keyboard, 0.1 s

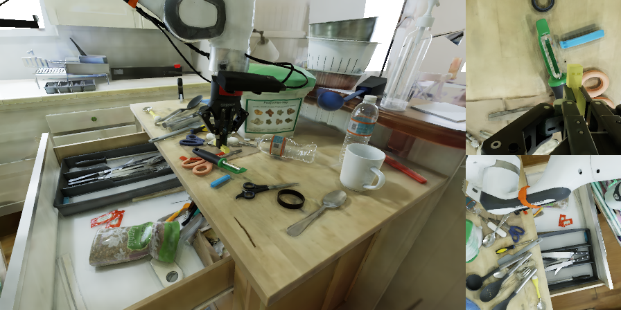R -19 249 527, -6 100 -7, -87 -9 -49, 11. Camera 330, 2 47 88, 100 -4 0

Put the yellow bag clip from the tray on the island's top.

> d11 f1 x11
